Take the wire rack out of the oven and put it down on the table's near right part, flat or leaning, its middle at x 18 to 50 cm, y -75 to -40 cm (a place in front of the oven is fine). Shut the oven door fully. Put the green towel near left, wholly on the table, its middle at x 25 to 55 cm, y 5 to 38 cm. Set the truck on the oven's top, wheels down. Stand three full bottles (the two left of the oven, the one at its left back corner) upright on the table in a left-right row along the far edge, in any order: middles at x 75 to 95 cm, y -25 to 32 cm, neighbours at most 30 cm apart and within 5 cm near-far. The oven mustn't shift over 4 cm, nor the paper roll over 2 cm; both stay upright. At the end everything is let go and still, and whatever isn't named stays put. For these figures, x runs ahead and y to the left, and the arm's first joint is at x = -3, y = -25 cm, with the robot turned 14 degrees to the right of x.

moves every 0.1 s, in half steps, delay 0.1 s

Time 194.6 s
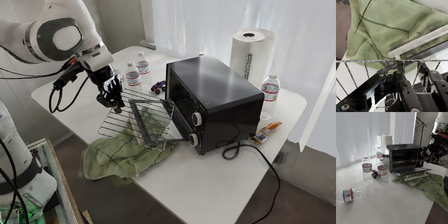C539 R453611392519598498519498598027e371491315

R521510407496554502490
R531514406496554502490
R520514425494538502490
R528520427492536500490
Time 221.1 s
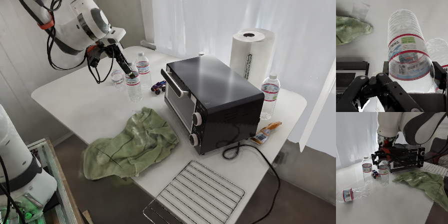C539 R453618467535593511468501595063e403491369

R577398512508498492490
R599434511506498492490
R585464510504500494490
R591476518
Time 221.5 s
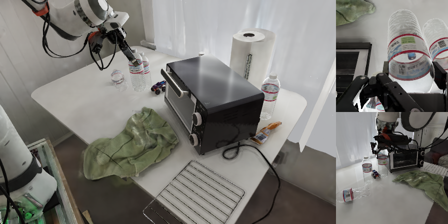C539 R460606468537592512467501595063e400489365

R594482531
R604482541
R588482538506498498490
R575484558
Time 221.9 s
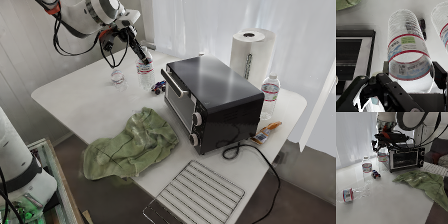C539 R473605469537592511468502595063e405491368

R562484581
R557482601506500496490
R546482588
R541482596
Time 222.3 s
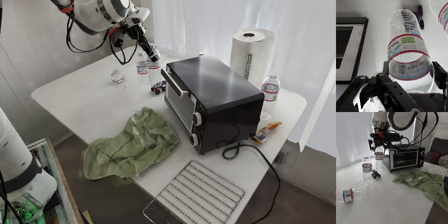C539 R478606476537592512468501595063e410494373

R539482600
R540480612
R537480594504500496490
R539482598504500496490
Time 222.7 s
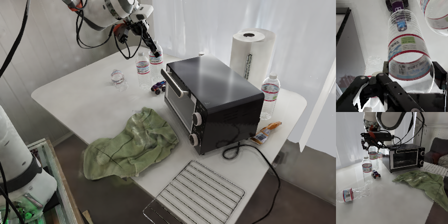C539 R480606489536592512467501595063e415500381

R541482602504500496490
R544482612504500496490
R539482594506500496490
R539484598506500496490
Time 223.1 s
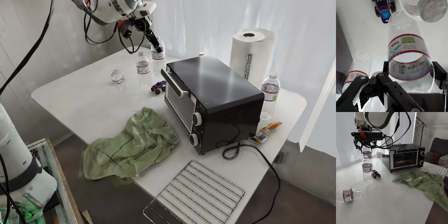C539 R483606499536592511468501595063e418506387

R541486602504500496490
R544484612504500496490
R539484596506500496490
R539504592506500496490
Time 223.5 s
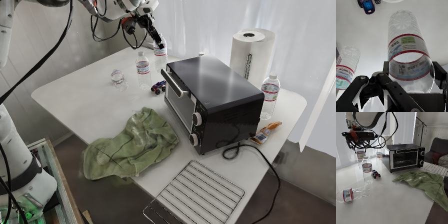C539 R485606510536593511467502594063e421514395

R540520586506500496490
R540520572506500496490
R537528556506500494490
R534528540504502494490
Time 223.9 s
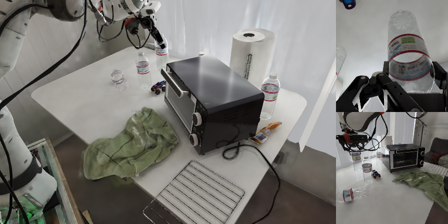C539 R486611519535593512467501594063e423523402

R534524530504502492490
R533516526504502492490
R531508522505500490490
R531502520505500490490
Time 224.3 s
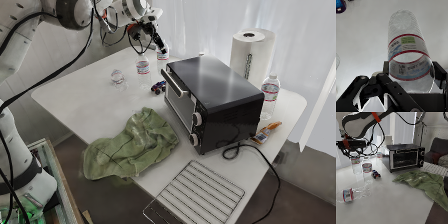C539 R486618522534593511467501594063e424529405

R531498520507500490490
R531494520507500490490
R531496522507500490490
R531502520507500490490
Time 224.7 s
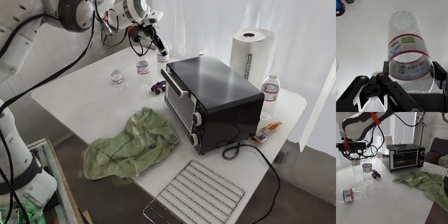C539 R486621522534594510467502594063e424531406

R531502520507500490490
R529502521507500490490
R529502521507500490490
R529502521507500490490
R529502521507500490490
R529502521507500490490
R527502517507500490490
R521502511506502494490
R510502505
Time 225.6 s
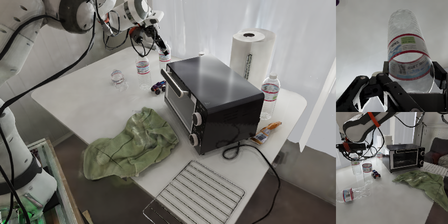C539 R489621524537592513466501594063e424532407

R504502502
hold
hold
hold
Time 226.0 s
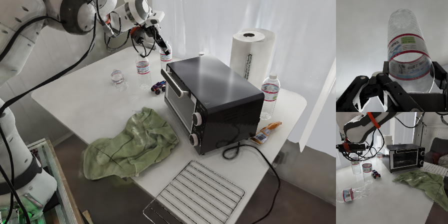C539 R490621524538591513467500594063e424533407

hold
R498502498500500500525
R498502498500500500525
R498502498500500500525
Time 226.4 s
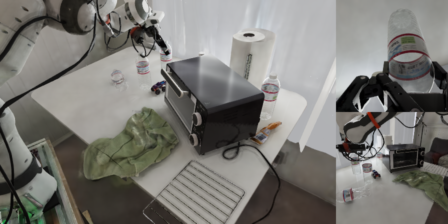C539 R490621525538591514467500595069e424533407

R498500496500500500518
R498498496498500500509
R496496496
R496496496
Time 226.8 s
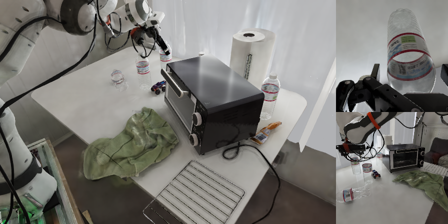C539 R490622525538591514467500595087e424533407

R498496496
R498496496
R500496494
R500496494
R500496494
R490478491
R479458485
R452438464
R427428442
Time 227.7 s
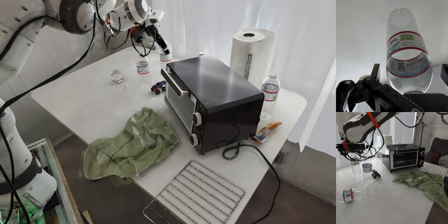C539 R490619525539591514467500594087e424531406

R414436422
R409446410
R413458408
R415464410
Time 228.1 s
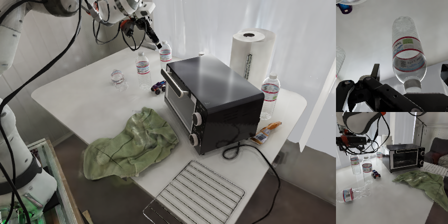C539 R480609518539591512468501595087e419519400

R416468414
R416468418
R416468418
R416466420
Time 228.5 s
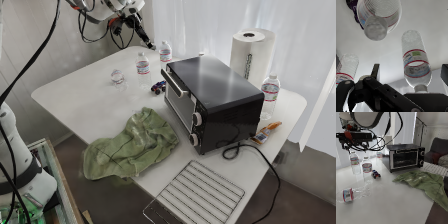C539 R470604508539591511468502595087e413507392

R418466422
R439476441504498502500
R443482447506498504500
R448490453506498504500
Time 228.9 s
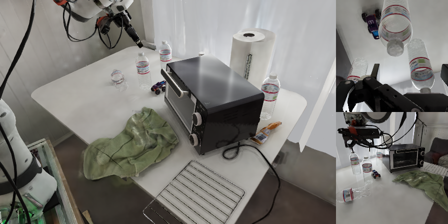C539 R461599499540591511468503595087e407499383

R448494457506498504500
R450496460504498506500
R454494466504498506500
R465496478504498506500
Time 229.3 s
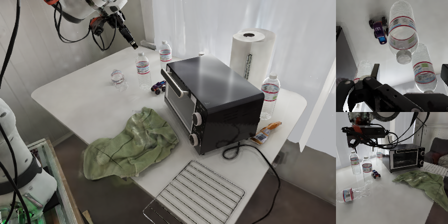C539 R456598493540591511468503595087e404495378

R475504487506498506500
R482512495506500506500
R486520499506500506500
R490522500506500506500
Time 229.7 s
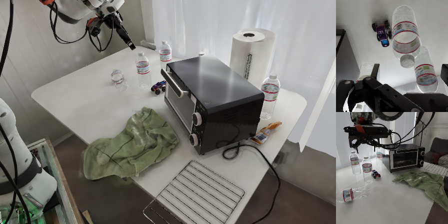C539 R454598491540591511468503595087e403494376

R494524502506498504500
R496522504504498504500
R498518506504498504500
R498514508506498504500
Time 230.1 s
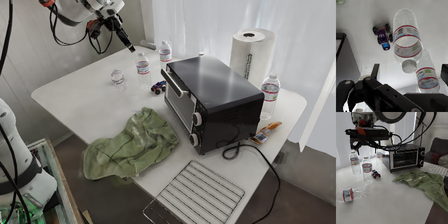C539 R454600490540591511468503595087e403494376

R497512510506498502500
R497512510506498502500
R497510510504498502500
R497510510504496502500
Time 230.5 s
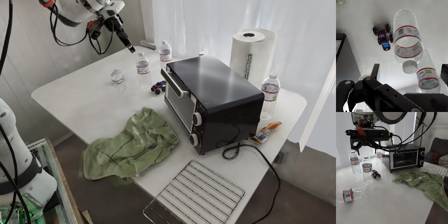C539 R454600490539591511468502595087e403494376

R498510508
R498508506
R498504504
hold
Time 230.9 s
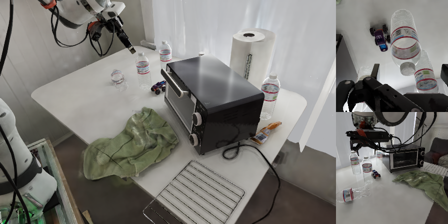C539 R454602491539591513467500595087e403494377

hold
hold
hold
hold
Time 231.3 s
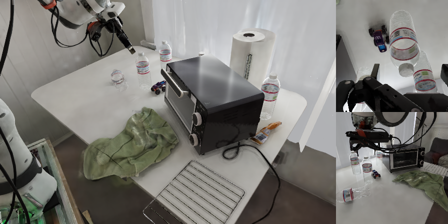C539 R453602491538591513467500594087e404494377

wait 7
R508516502
R514534505
R522554509
R527570515
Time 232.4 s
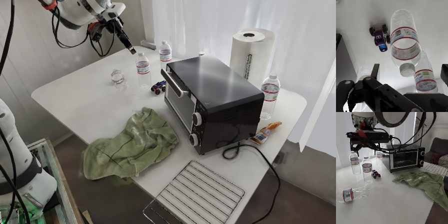C539 R454603491539591513466501594087e404495377

R523558515
R523556517
R523548517
R521544517
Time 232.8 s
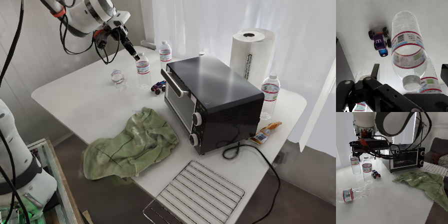C539 R457611491539591512466502594087e408498381

R519540517
R515532515
R513528513
R511526511
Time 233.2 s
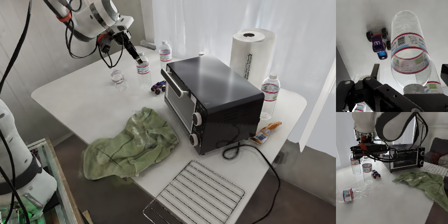C539 R460617492538591512466501594087e410500384

R511524511
R513526511
R513526511
R511524511
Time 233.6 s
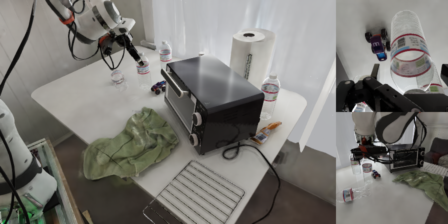C539 R461619493538591512466501594087e411501385

R508518510
R504514510
R504510508
R504508508
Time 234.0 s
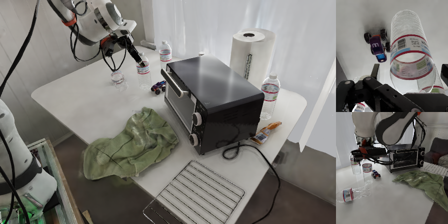C539 R461620493538592512466501594087e412502386

R502508506
R502508506
R502508506
R500506506
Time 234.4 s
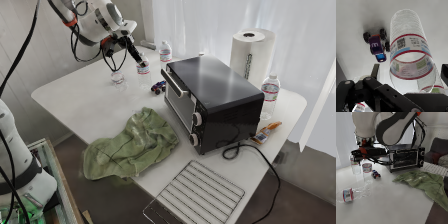C539 R462621493538591513467500594087e412502387

R498502504
R498500502
hold
hold
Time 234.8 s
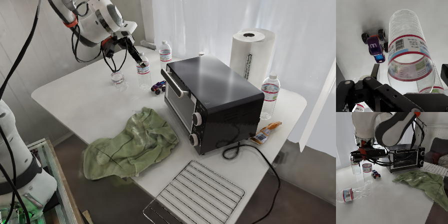C539 R462622494538591513467500594087e412503387

hold
hold
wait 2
R498498498500500500460
R498498498500500500460
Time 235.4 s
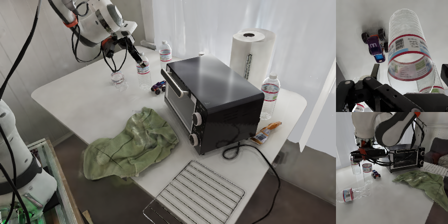C539 R462622494539591513467500594086e412503387

R498498498500500500460
R498498498500500500460
R498498498500500500460
R498498498500500502460
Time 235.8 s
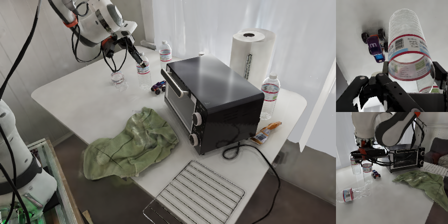C539 R462621494539591513467500594063e412503387

R500500498500500502460
R498500498500500502460
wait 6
R500476500
R500454504
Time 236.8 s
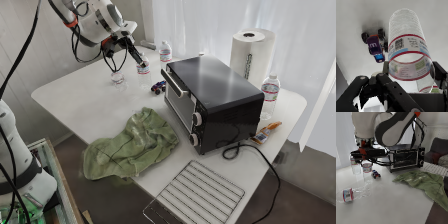C539 R462621494538591513467500594063e412503387

R504448534500496500490
R509446562500492498490
R516448579498490496490
R519464595496490496490
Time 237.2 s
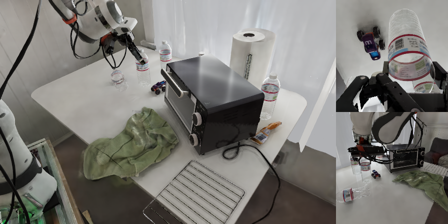C539 R461616499537592515466498594063e412504388

R521480607496488496490
R524492615496488498490
R519498591496492498490
R519496595496492498490
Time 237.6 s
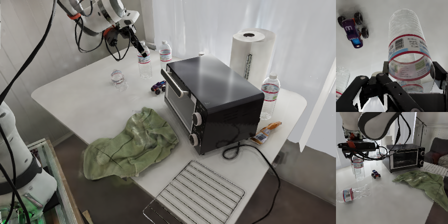C539 R463615511536592517461498592063e414509394

R519494599496490496490
R520488611496488496490
R516488589498492496490
R517490593498492498490
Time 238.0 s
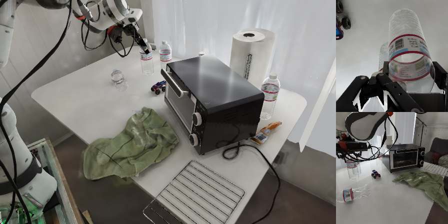C539 R465615523536592519458498591063e416517401

R519492595496492498490
R519490599496490496490
R516490587498492496490
R514500577498494496490
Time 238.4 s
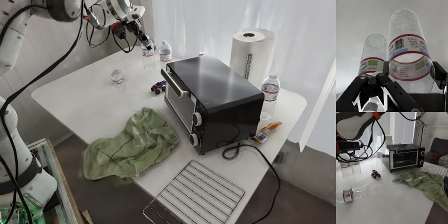C539 R466615532535592519455499589063e417525406

R511506564498494498490
R511508556498494498490
R510506548498496498490
R508506536
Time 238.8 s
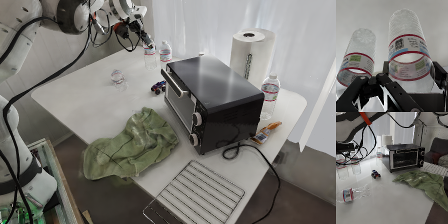C539 R468617539534592520453498588063e417535411

R505506528
R501506520
R501506516496498496490
R501506514496496496490
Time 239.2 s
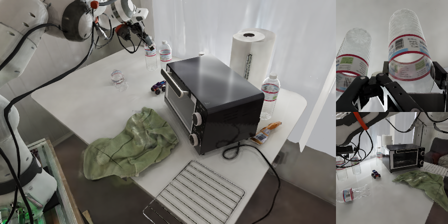C539 R468621542534592521453498588063e417540414

R501502512496496496490
R500500510
R500500508
R500500508
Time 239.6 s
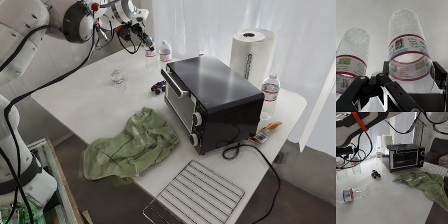C539 R468621542534592521452498588063e417541414

R500500508
R500500508
R500500506
R500500506
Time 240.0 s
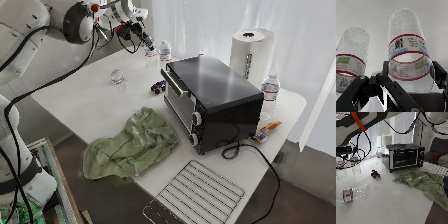C539 R468621543534592520451499587063e417542415

R502498504
hold
hold
hold
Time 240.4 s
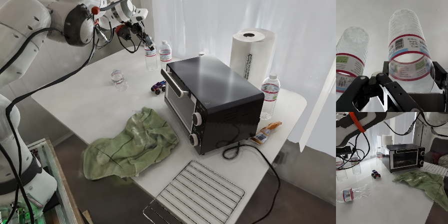C539 R468621543535592519451500587063e416544415

R504498498
R502498498
R502498498502502500525
R502498498502502500525
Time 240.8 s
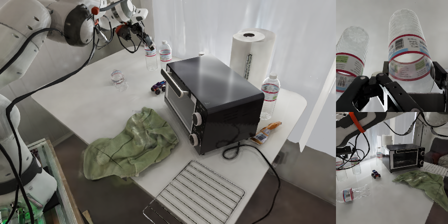C539 R468621543535592519451500587063e416544416

R502498498502502500525
R500500498500500500518
R496502498500500500509
R494504498
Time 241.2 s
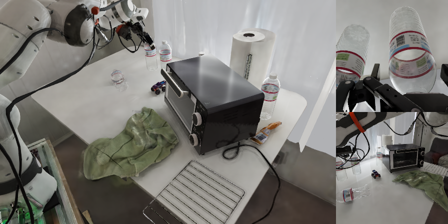C539 R469621543535591520451500587087e416544415

R494504498
R496504496
R498504496
R498502496
